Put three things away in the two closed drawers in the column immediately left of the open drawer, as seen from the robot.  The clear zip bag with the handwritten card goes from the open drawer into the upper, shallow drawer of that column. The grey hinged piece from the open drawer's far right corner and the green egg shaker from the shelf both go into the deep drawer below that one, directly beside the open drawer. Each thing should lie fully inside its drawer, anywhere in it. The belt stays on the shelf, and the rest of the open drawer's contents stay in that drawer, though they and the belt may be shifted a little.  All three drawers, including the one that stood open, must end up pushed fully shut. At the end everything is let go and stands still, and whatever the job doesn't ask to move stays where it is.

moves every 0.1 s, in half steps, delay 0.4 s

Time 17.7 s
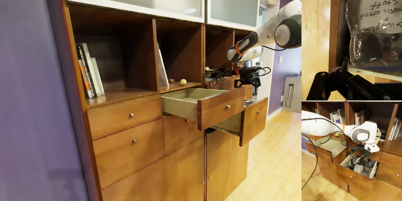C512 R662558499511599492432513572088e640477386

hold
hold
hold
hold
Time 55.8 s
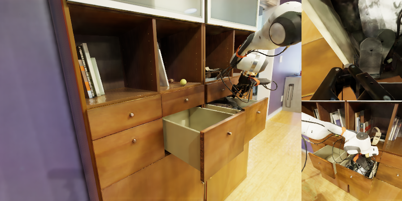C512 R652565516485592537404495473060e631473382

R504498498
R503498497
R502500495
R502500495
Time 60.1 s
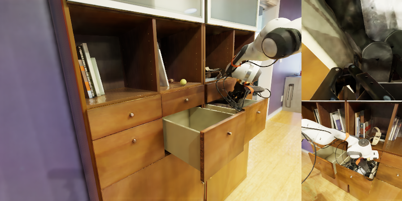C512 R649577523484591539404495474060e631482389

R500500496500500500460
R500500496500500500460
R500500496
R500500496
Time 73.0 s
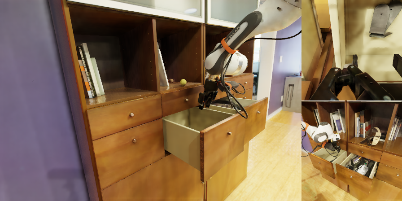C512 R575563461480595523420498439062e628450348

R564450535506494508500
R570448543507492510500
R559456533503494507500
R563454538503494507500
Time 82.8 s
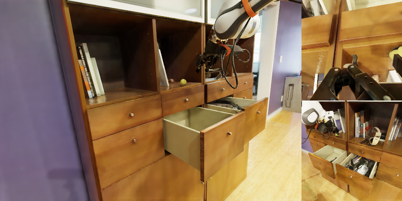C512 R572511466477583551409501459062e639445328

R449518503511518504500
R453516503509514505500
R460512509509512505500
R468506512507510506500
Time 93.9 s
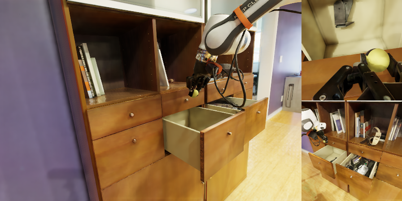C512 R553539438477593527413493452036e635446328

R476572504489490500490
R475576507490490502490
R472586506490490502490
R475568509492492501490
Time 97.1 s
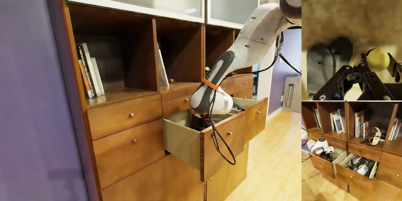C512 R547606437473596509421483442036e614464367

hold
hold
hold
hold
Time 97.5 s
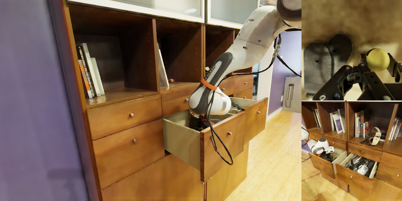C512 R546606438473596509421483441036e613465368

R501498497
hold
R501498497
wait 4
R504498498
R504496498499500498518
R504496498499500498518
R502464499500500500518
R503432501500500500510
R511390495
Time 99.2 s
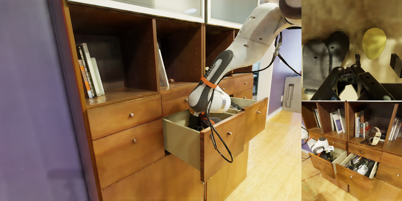C512 R545603438472596508421482441054e614463365

R592372417502504484500
R599382412501504482500
R602386409501504482500
R598414415502504484500
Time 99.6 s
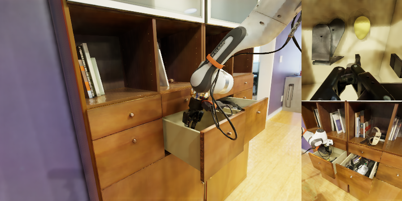C512 R547581436474596507422483440054e621454353

R595438418503506488500
R586462427503506488500
R586484429503504488500
R587496430503504488500
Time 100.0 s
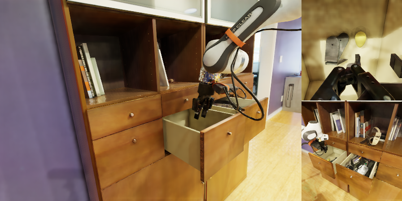C512 R559562425481598506421488440054e632447335

R580504440504504489500
R582504439504504489500
R584504438506504489500
R578502445507506490500
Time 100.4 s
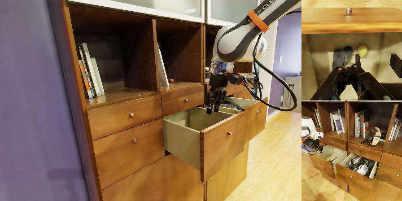C512 R569555414486599505420492440054e641445320

R576512450507506492500
R574524456509506491500
R558548478511506495500
R541568499512504497500
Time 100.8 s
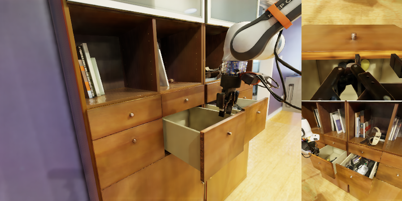C512 R579555405490599504420494440054e647446310

R522578525515504500500
R509584540514504502500
R498572554514504502500
R488558560512504501500
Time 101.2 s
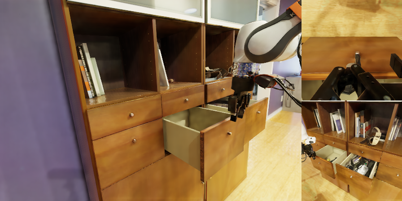C512 R586559398492600505420497440054e652448302

R481538565509502500500
R477524567509502500500
R474512569509502500500
R472508570509502500500
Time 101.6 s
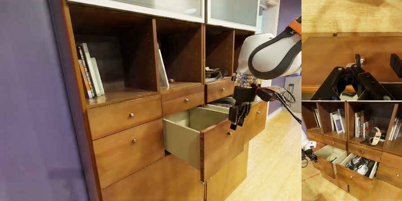C512 R586568400489599511419498441054e650447306

R466508576509502500500
R460508586509502500500
R445506603512502503500
R436506616513502505500
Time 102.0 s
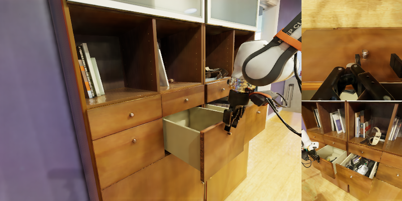C512 R583571406488598513419498441054e645445313

R429506626513502505500
R443506607512502503500
R442506609515502504500
R440508610517502508500
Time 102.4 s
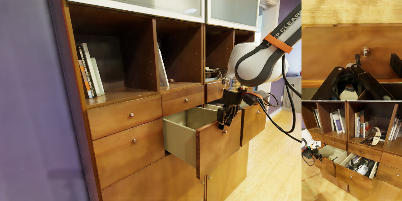C512 R579571412487598515419498441054e641445320

R435508614517502510500
R443508598515502509500
R441508603520502511500
R438508607526502515500
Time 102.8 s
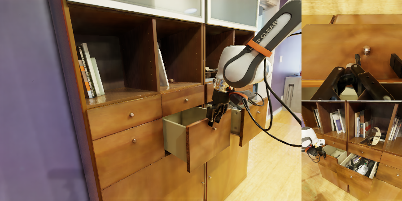C512 R572572423485597519419499441054e636446330

R432508613531502519500
R445508593524502515500
R447508592525502517500
R450508588525502517500
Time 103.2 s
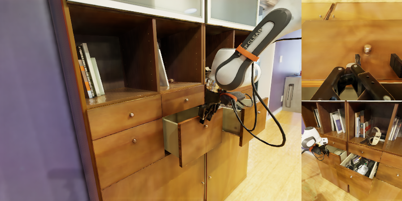C512 R565572433481595525419499441054e631447338

R451508586525502517500
R461508570519500513500
R462506563513500510500
R461504555508500507500
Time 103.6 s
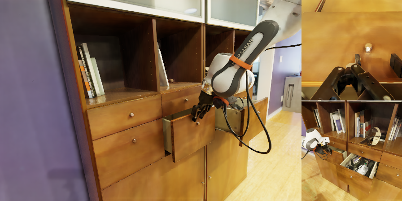C512 R558572443475590535419500441054e627450345

R462504552507500506500
R465504549507500506500
R468504545507500506500
R470504542506500504500
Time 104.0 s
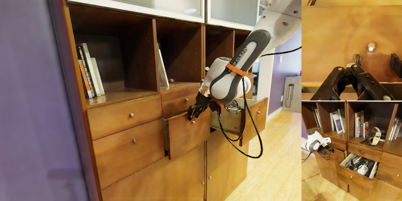C512 R554573450470586542419500442054e624452350

R470504540504500505500
R474504536504500505500
R474504536
R474504536
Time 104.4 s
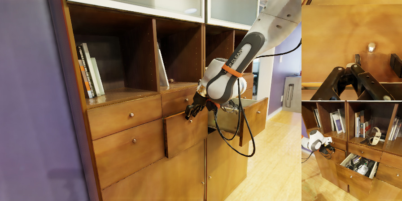C512 R552573454470585542419500442054e623453353

R477504532
R479504527
R482504523
R483504521
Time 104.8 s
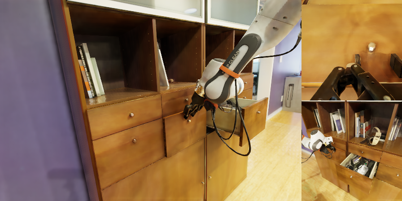C512 R550573456469585543419500442054e622454354

R485504520
R485504520
R485504520
R487504515
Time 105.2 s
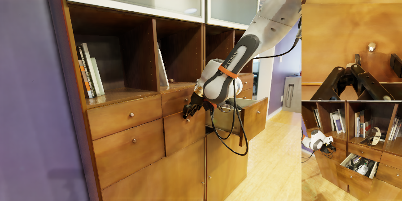C512 R549573457469585543419500442054e621455355

R491504510
R494502507
R494500507
R494500505
R494500507
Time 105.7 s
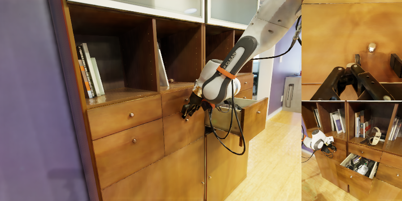C512 R548573459469585543419500442054e621456357

R494500507
R494500505
R494500505
R494500507
R494500507
R494500507
R516498486493500494500
R538498468484500488500
R562496448474500481500
R580490429468500477500
R587482420468498477500
R590478412471498478500
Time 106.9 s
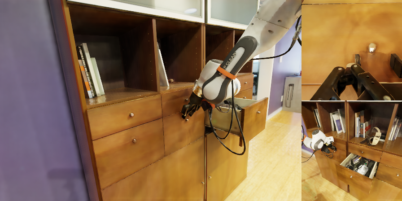C512 R549573459469585543419500442054e621456356

R592480406472496482500
R597486399475496483500
R584492408479498487500
R586492409483498490500
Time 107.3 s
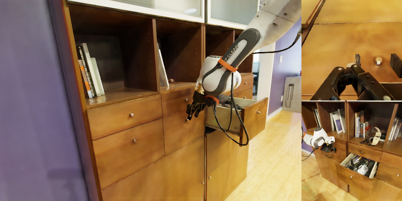C512 R557574454479593531418500443054e625453354

R593492408486498493500
R603492406489498494500
R591492415492498497500
R595490414492498497500
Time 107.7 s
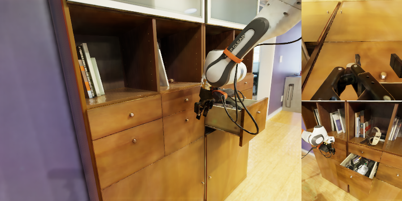C512 R567572447487597521418501443054e629450347

R596490411493498499500
R603490406493498499500
R589492414493498499500
R592492417493498499500
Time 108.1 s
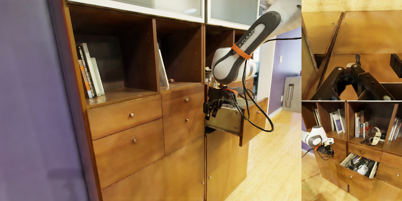C512 R578572441489598518418501443054e632448341

R595492418494498501500
R604494419494498501500
R587496426495498502500
R590496438495498502500
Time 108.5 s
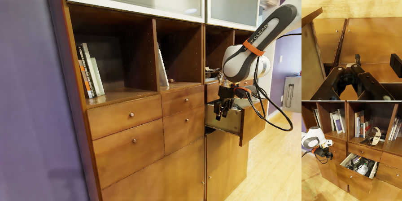C512 R589571435491598516418502443054e636446333

R592498450495498504500
R600500460495498504500
R583502461495498504500
R578504474498496505500
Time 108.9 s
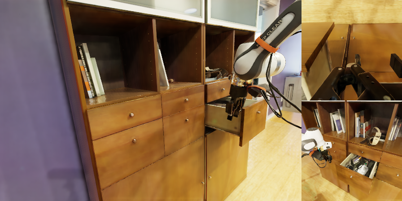C512 R601570431493599515418502443054e640445327

R573504487499496507500
R578506498499496507500
R563506498499498507500
R562506512501498508500
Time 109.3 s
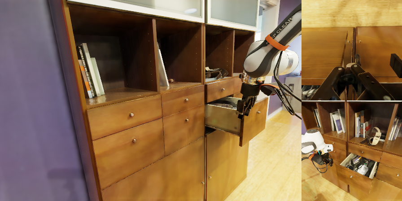C512 R615569432493599515418503443054e643445323

R559508524501498508500
R566512536501498508500
R555514530501498506500
R557516534501498506500
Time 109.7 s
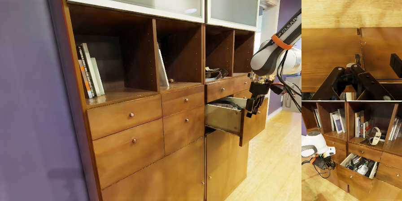C512 R626569434492598516418502443054e645445324

R558518536503496507500
R563516542503496507500
R554516533503498507500
R556514536502498505500
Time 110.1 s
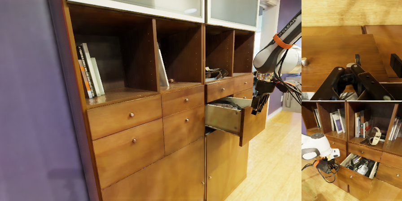C512 R636569440490598517418502443054e646445328

R556514541503498507500
R562514547503498507500
R548514533501498506500
R544516540501498506500
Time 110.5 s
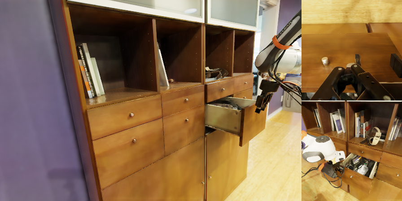C512 R646569448489597520418502443054e646446334

R536516547501496508500
R517512554502496510500
R502512554502496510500
R484510547502496510500
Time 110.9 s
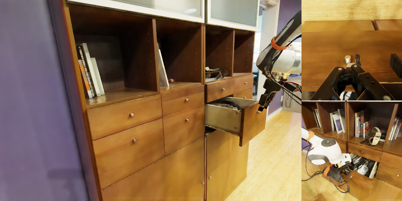C512 R655570456488597522418503443054e645448342

R471510537502496510500
R460508533502498510500
R455506531502498510500
R443502545505498511500
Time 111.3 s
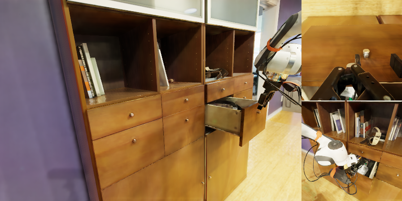C512 R659571465486596525418503443054e644450349

R434502558508498512500
R426502570508498514500
R419502578511498515500
R415502584513498514500
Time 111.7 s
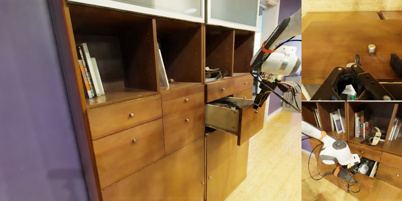C512 R657571471485595526418503443054e642452355

R429500567509498511500
R432502568512498512500
R434500569512500512500
R431500577515500513500
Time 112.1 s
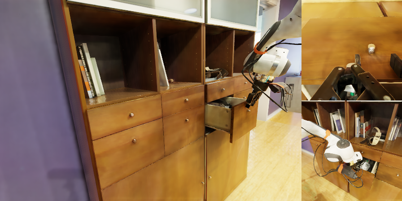C512 R650572480481594530418501442054e640455360

R441500564512500512500
R437502570515500513500
R437502570515498513500
R438502572515498513500
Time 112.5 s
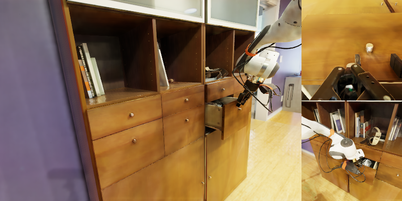C512 R642572490477591534418501442054e638458366

R444502562514498511500
R450500555511500510500
R457500546508500507500
R463500539507500506500
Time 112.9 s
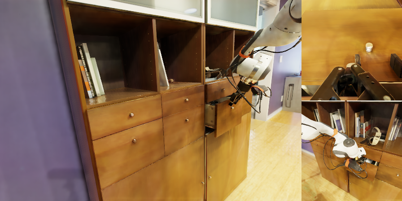C512 R635572500473588539418501442054e636462372

R468498532505500506500
R472498526504502505500
R475498522502502505500
R476498520502502505500
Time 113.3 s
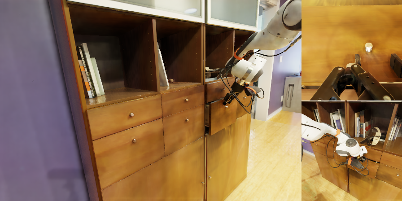C512 R629573508470586542419501442054e635466376

R479498516
R479498516
R478496514
R479496512
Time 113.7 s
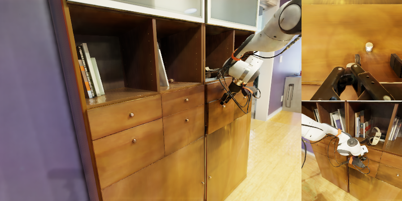C512 R626573511470585543419501441054e635469379

R482496508
R484496503
R486496502
R486496502
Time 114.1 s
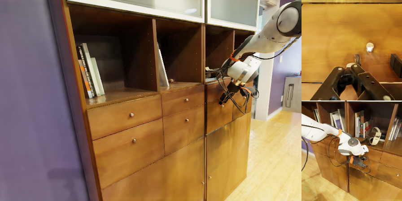C512 R625573514469584544419501441054e634470380

R486496502
R486496502
R486496502
R486496502
R486496502
R486496502
R486496502
R486496502
R502490479500502504534
R517486460500502504534
R531472438500502504530
R545460414499502503521
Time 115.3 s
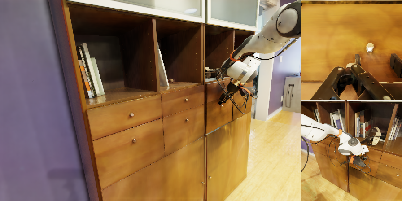C512 R625573514469584544419501441054e634470380

R546454403501500502512
R545426395
R541404392
R534392399
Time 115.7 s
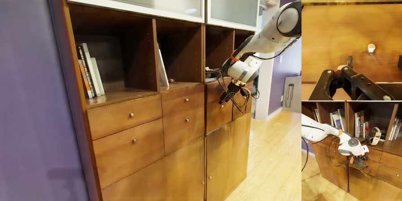C512 R627572513469584544418500442081e635469379

R525388403496494502500
R513422417495496502500
R506458430495498502500
R500490441495498502500
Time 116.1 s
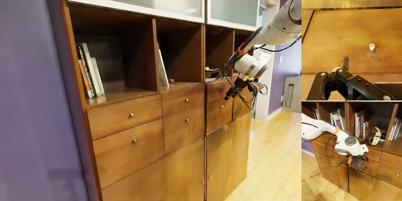C512 R634563507470583546417501444088e638462372

R499510448494498501500
R498512452494498501500
R498508457494498501500
R498502461
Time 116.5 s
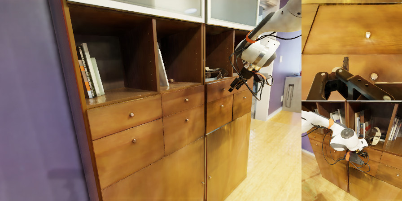C512 R636550502469583547418502442088e640456363

R499498468
R499498478
R499500487
R498502496
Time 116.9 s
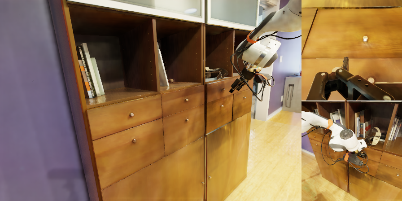C512 R637551499469583545419501442088e640455361

R499504503
R499504507
R501504508
R501502508
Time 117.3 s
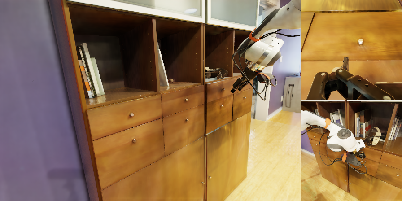C512 R636550495468584544419500442088e640454358

R501502508
R501502508
R501502508
R501502508
R501502508
R501502508
R501502508
R501500508
R501500506
R502498504
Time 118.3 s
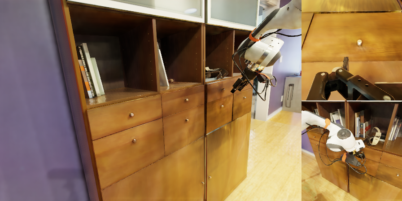C512 R636551495468584544419499442088e640454358

R501498502
hold
hold
hold
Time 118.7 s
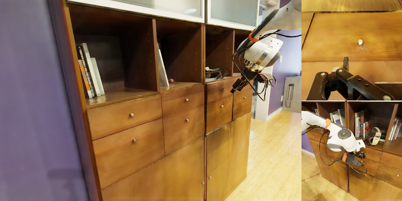C512 R636551495468584544419500442088e640454359

hold
